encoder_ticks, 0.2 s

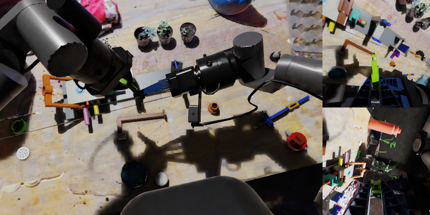R joints -86 -68 100 -90 162 52 41, 389 -4 217, -4 98 -20, -28 18 94, 17. L joints -94 50 -58 -87 102 84 -2, 418 20 226, 6 -32 -95, 52 -80 30, 12. Camera 144 -7 841, 30 -6 -95, -21 -98 0
1071,1274,3191,1026,3897,2638,2516,17,975,2622,1384,1059,3214,2999,2025,12

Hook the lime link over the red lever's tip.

1071,1274,3191,1026,3897,2638,2516,26,976,2623,1384,1060,3215,2998,2025,0
